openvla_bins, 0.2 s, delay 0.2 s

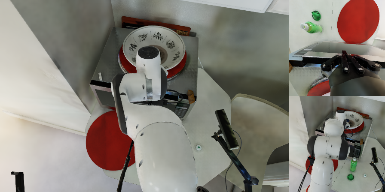R 12 16 844, 0 46 89, -99 -12 6, 0. Camera 1028, 0 -49 -87

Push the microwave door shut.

130 124 131 128 129 129 0
